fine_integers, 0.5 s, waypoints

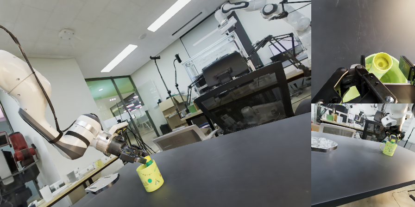R 632 23 98, 31 -63 -71, -88 -47 3, 59. Camera 179 -490 261, 80 60 5, 55 -71 -44
63159,2346,9799,22094,-13177,8944,5855

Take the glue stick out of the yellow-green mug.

63308,2265,9524,22014,-13505,9019,5826
